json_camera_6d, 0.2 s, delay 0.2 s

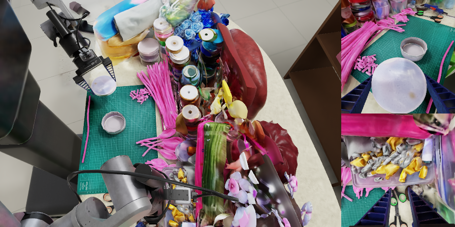R -22 272 715, 30 40 86, 1 90 -43, 34. L -267 -109 945, 55 82 15, -78 57 -26, 97. Camera 886, -2 -44 -90
{"right": {"position": [-0.022, 0.272, 0.715], "rotation": [0.953, -0.137, -0.269, 0.010, 0.905, -0.425], "gripper": 0.034}, "left": {"position": [-0.267, -0.109, 0.945], "rotation": [0.302, -0.028, -0.953, -0.777, 0.572, -0.263], "gripper": 0.097}}

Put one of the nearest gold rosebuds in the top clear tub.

{"right": {"position": [-0.016, 0.276, 0.710], "rotation": [0.960, -0.119, -0.252, -0.004, 0.899, -0.439], "gripper": 0.033}, "left": {"position": [-0.267, -0.109, 0.945], "rotation": [0.301, -0.028, -0.953, -0.777, 0.572, -0.262], "gripper": 0.057}}
